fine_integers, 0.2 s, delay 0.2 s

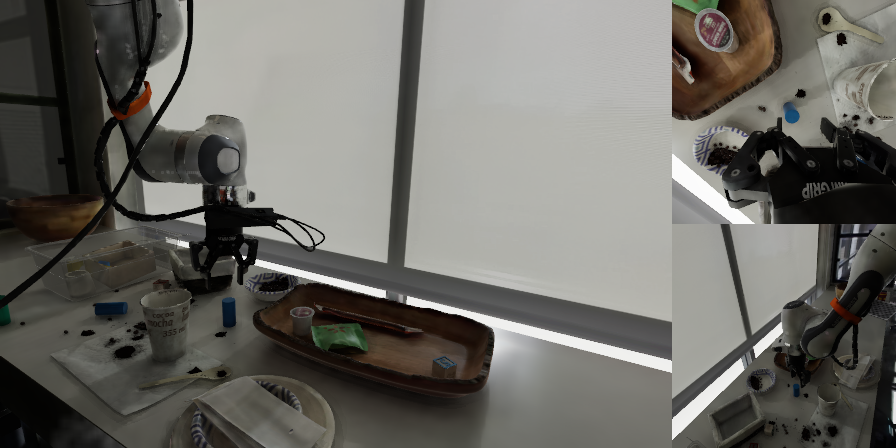R 526 122 103, -4 1 -100, -89 46 4, 65. Camera -5 -461 419, 84 49 -23, 51 -86 3
52642,12234,10327,16245,-26623,-481,6469

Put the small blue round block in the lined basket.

53638,12249,10065,16122,-26962,-14,6436
